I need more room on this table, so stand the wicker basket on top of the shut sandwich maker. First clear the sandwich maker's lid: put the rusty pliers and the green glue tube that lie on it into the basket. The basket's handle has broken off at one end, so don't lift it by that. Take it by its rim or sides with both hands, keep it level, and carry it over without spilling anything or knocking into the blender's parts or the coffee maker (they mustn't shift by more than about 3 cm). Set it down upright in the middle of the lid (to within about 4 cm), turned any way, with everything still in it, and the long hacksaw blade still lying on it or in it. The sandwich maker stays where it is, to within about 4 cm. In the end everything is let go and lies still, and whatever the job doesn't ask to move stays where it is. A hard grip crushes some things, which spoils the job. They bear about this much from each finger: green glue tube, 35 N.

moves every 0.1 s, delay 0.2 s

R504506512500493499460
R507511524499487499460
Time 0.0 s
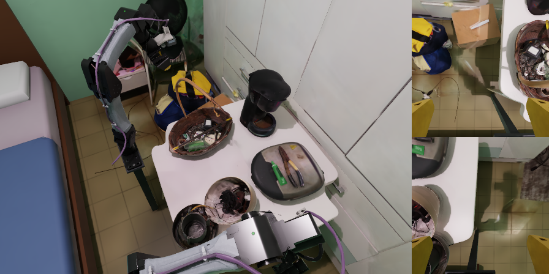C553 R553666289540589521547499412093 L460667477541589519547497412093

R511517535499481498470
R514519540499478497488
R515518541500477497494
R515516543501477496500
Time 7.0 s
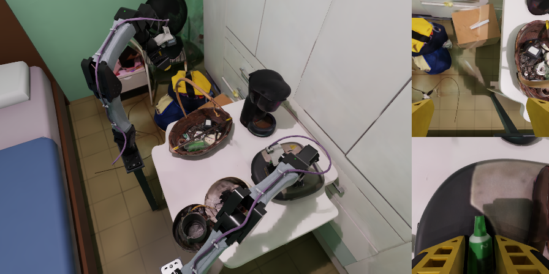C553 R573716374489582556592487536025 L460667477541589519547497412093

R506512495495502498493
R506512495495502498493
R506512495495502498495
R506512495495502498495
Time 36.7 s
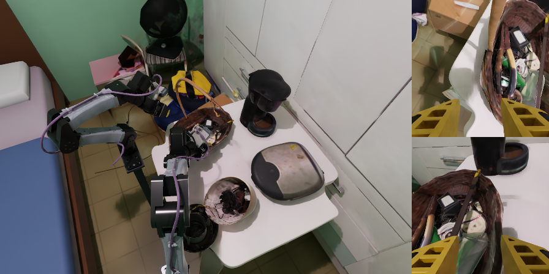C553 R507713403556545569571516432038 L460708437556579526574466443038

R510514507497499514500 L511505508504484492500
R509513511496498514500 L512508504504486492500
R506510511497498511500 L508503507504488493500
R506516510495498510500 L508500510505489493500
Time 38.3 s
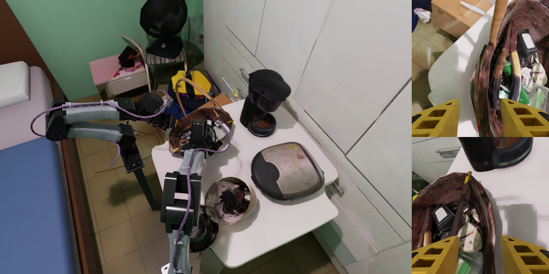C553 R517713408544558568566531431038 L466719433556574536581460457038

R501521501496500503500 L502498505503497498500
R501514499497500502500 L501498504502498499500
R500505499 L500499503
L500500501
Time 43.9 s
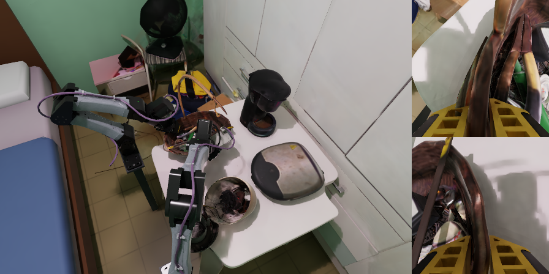C553 R516724403533578554555530422013 L471724428549582530583466455014

R522433484510513488490 L538440505508506481490
R524431482510514487490 L540439503508507481490
R525430477509516488490 L543436501507509481490
R524431479509515488490 L542437501507508481490
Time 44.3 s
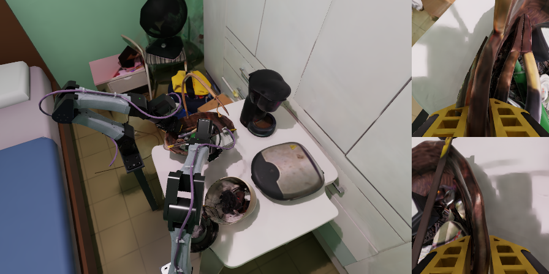C553 R517720399536579551550530419013 L474721427550582526580466451014

R523433484510513487490 L539439504508506480490
R521437489510511487490 L535444506508504480490
R519441491510510487490 L532447506508503481490
R519442492510510488490 L532447507508503481490
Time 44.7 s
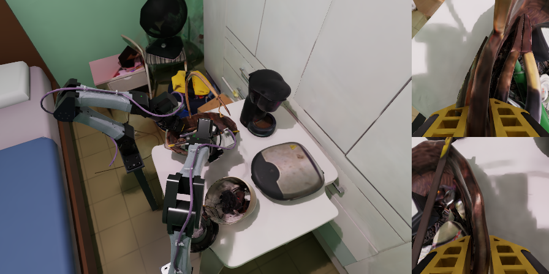C553 R518718396538579548546528416013 L477718425551583523578466448014

R519442492510510488490 L532447507508503481490
R518444493510509488490 L531449507508502482490
R516451494509508489490 L527455506506501483490
R513462497508506491490 L521465506505500485490
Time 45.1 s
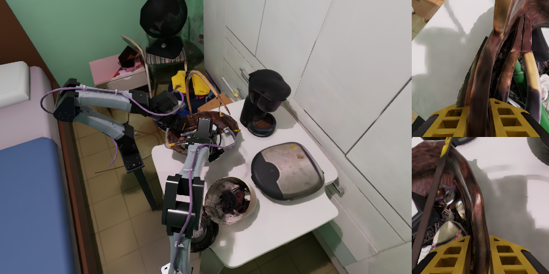C553 R519714395541577548545529415013 L479715425554581523576465445014

R508474500506504494490 L515475507503498488490
R505485502505503497490 L510484506502497491490
R503492503504502499490 L508489506501496494490
R502494504503501500490 L506490506500496494490
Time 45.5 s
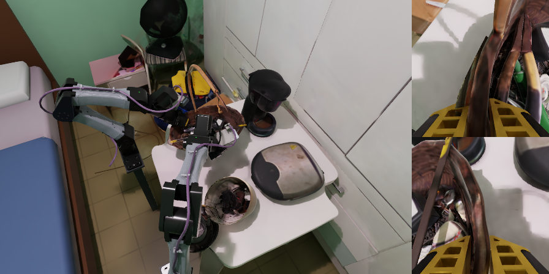C553 R522705393549572549544528415013 L483708425561575523570461441014

R502495503503501500490 L506491506500496495490
R502495503503501500490 L506491506500496495490
R501496503 L506492504500497495490
R500497503 L505493504500497496490
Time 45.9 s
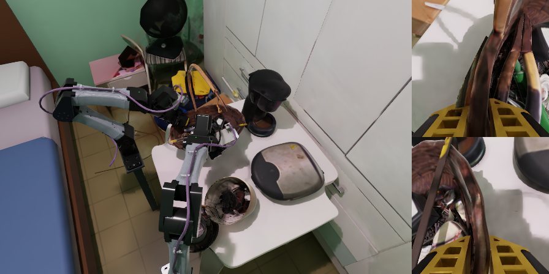C553 R523704393550571549544529415013 L484707426562574524570461440014

R500498503 L504493503500497496490
R499498503 L504494503499497496490
R499499502 L504494503499497496490
R499499502 L504495502499497497490
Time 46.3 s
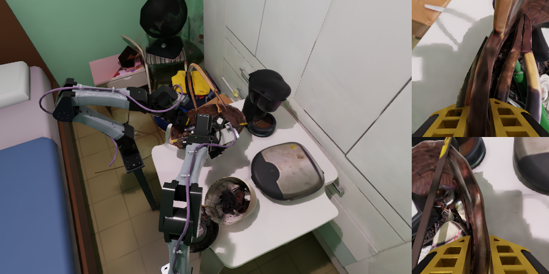C553 R523703393551570550543529415013 L484707426563574524569461440014

R499499502 L504495502499497497490
R499499502 L504495502499497497490
L503496501499498497490
L503496501499498497490
L503496501499498497490
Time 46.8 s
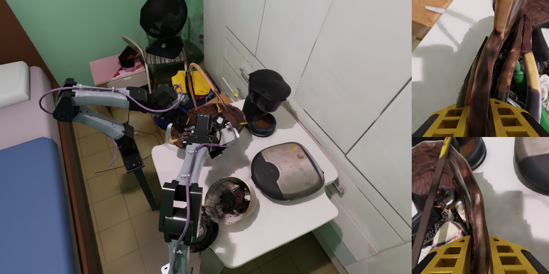C553 R523703394551570550543530415013 L484706426563573525570461440014

R501496495501503501490 L508492499499500497490
R503492489501505501490 L513488496499503497490
R508486480500509501490 L523481492499507497490
R511482471500513501490 L531478487499512498490
R514482464498516501490 L538478483498515498490
R515483461497516501490 L540480480497517499490
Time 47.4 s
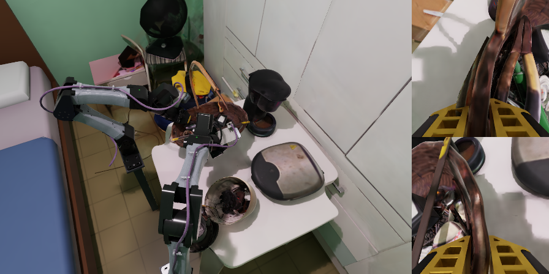C553 R525700392553568550540532414013 L487702426565572525568460438014

R516486461497516501490 L542484479497517499490
R517488463496516501490 L543486479497517499490
R518490465496515501490 L544488479497517499490
R520490467496514501490 L545489480497516499490
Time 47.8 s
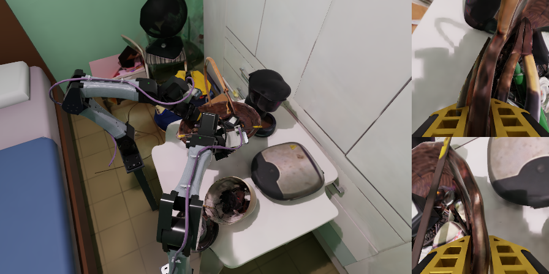C553 R532692383561567543527534410013 L499694422568571517558460429015

R522491469497513500490 L546490480497516499490
R523492470497512500490 L546491479497515498490
R524494472496511500490 L547494479496514498490
R525496473496511500490 L547496479496513498490
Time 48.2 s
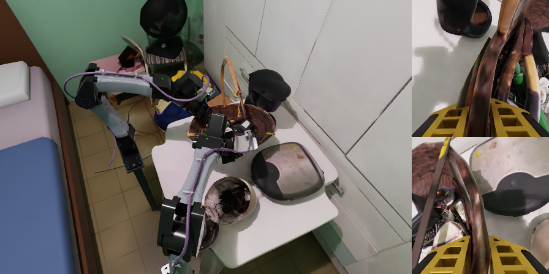C553 R540688375566567535514534407013 L513690418570571508549461422015

R527499474496510499490 L548499479496513498490
R527500475496509499490 L548500479496512498490
R529503476496509499490 L548503479496512498490
R530505477496508499490 L548505479496511498490
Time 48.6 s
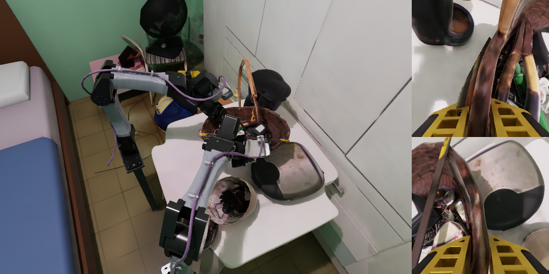C553 R549686369569567528505535406013 L527688414570571501541461418015

R531507479497507499490 L547507480497510498490
R531510481497506499490 L547509481497510498490
R532514483498505499490 L546512483497509498490
R532519486498504500490 L545516484498508499490
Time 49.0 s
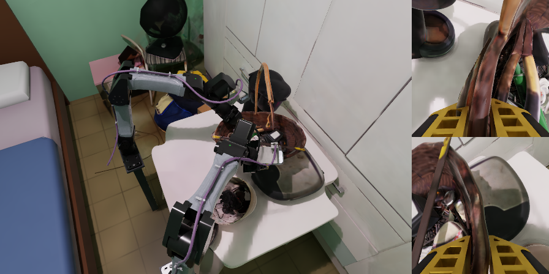C553 R560686362572566522497534406013 L542688409571570495534460415015

R531525487498504501490 L544521485498508500490
R531529490498503502490 L543525487498507501490
R531535493498502503490 L541530489498507502490
R531541495499501504490 L539535491499506503490
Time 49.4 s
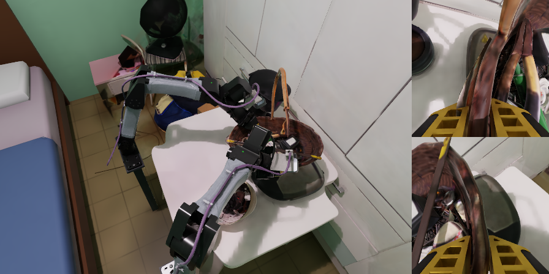C553 R571685355575564516491534406013 L556688403573568489526458413015

R526547498499500505490 L532540493499505504490
R520548500499499505490 L525542495499505505490
R514545502499499505490 L518539497499504505490
R508542505499498504490 L510536500499503504490
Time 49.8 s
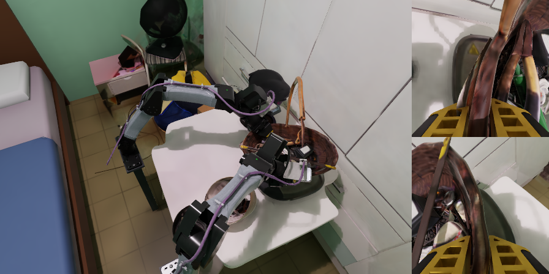C553 R581691350577563512486534407013 L570694399573566486521457412015

R503539507499497504490 L504533502499503504490
R500537508499497503490 L500532503499502503490
R500537508499497503490 L499532503499502503490
R499536508498497504490 L498533502498502504490
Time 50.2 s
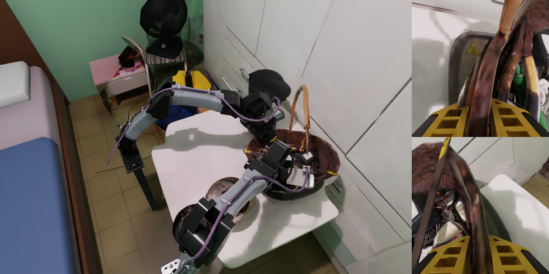C553 R584697348576564511485535407013 L573699398572567485521458412015

R498536507497497504490 L498533502498502504490
R498536507497497504490 L497534502498502504490
R498539507497497504490 L497537502498502504490
R498539507497497504490 L497538502497502504490
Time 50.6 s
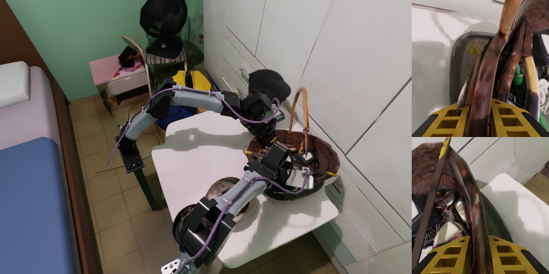C553 R585699349577563512485536408013 L574701398573567486520459411015

R498536507497497504490 L497534502498502504490
R497532506497497504490 L497530502498502504490
R497530506497497504490 L497528502498502504490
R497529506497497504490 L497528502498502504490
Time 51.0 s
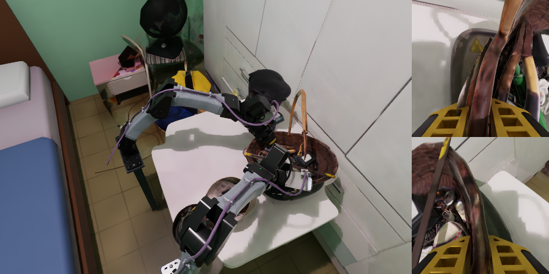C553 R585701349577563512485536408013 L574703398573567486521459411015

R497529506497497504490 L497528501497502504490
R497529506497497504490 L497528501497502504490
R497527505497497504490 L496525501497503504490
R496519504497498503490 L497518499498503503490
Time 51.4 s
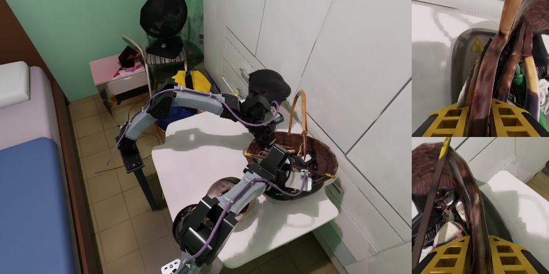C553 R585703349576563512485536408013 L574705398573567486521459411015

R497510502497498502490 L498508498498503502490
R496511501497498503490 L496509497498503503490
R496511501497498503490 L496509497498503503490
R496510501497498503490 L496509497498503503490
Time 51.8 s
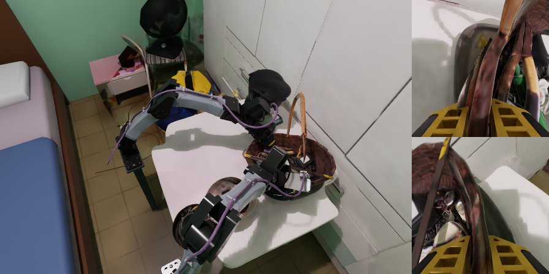C553 R585706350576564513485536408013 L574708399572568486522459411015

R496510501497498503490 L496509498499502503490
R496510501497498503490 L496509498499502503490
R496510501497498503490 L497509498500502503490
R496510501497498503490 L497508498500501503490
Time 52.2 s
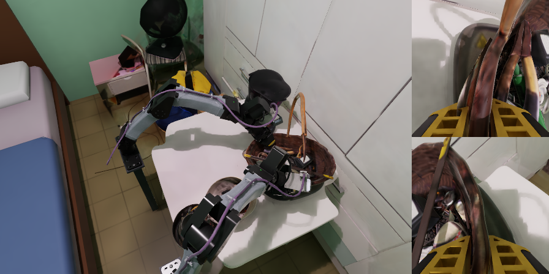C553 R585706350576564513485536408013 L574708399572567485521458412015

R496509501497498503490 L497508498
R496509501497498503490 L497508498
R496509501497498503522 L497508498500501503517
R496509500497498503522 L497508498501501502517
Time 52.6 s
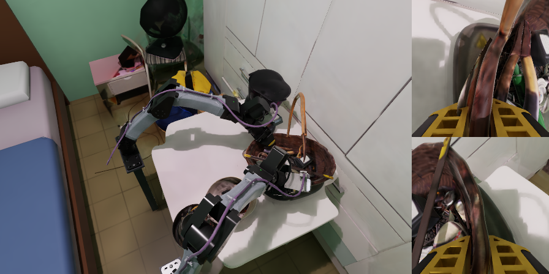C553 R585706350576564513485536408013 L574708399572567484520457412015

R496510500497498503516 L496508498501502503514
R496511494496499504500 L489517495504504507500
R497510493496499504500 L486521492504505509500
R497510494496499504500 L486520492504505509500
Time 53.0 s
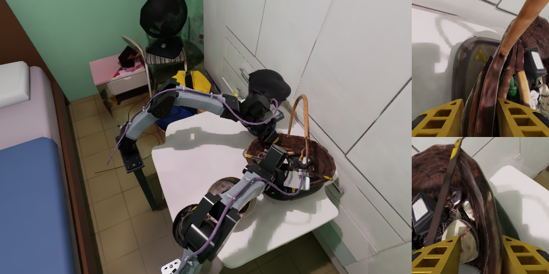C553 R585706352577563514487537408034 L577705401577562485521453414031

R495498491497501501500 L485510498504503507500
R494486489499503497500 L485498502503501505500
R486476486498505493500 L481486506503499502500
R477467483497506489500 L476474509503498499500
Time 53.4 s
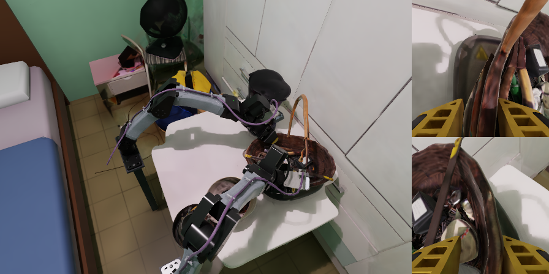C553 R585706352577563514487537408034 L576706401576563485520455413031

R469461482496507487511 L469462511503498497500
R467455481497508486511 L467448511504497494500
R468455477497509487506 L466445512505497493514
R467459472496509490500 L466451514506497494514
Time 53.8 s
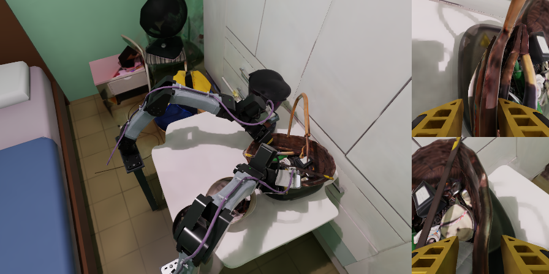C553 R577704351580559512489533406041 L570705401574566485521456413031

R478468473497509493500 L475466513505497496507
R479473473497508495500 L476475512505498499500
R480476473497507497500 L475481511505498501500
R478477473497506498500 L472482511505498502500
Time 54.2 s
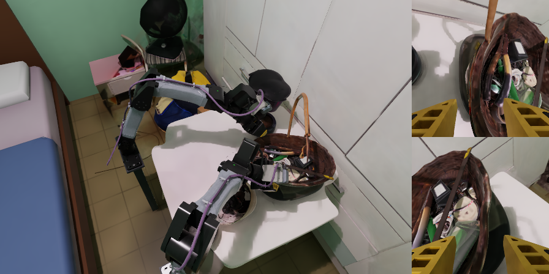C553 R568696350584554509490531405044 L562692402578562486519457412044

R483477476498506497500 L475483510504498502500
R486478476498506497500 L477482509504498502500
R488480477498506498500 L477486509504498503500
R488479478499505498500 L476489509504498504500
